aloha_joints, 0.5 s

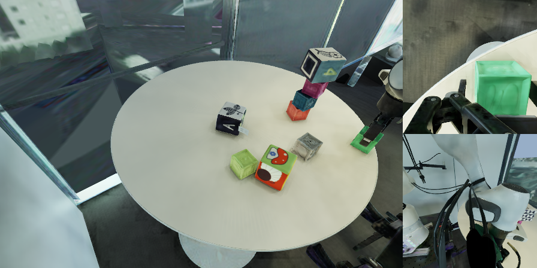R joints -18 16 -12 -143 7 157 -41, 402 -242 36, -1 1 -100, -11 99 1, 76. Camera 319 455 523, 58 -39 -71, -56 -83 0
[-0.322, 0.274, -0.213, -2.488, 0.130, 2.736, -0.723, 0.87]

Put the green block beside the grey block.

[-0.343, 0.269, -0.192, -2.492, 0.127, 2.750, -0.726, 0.11]
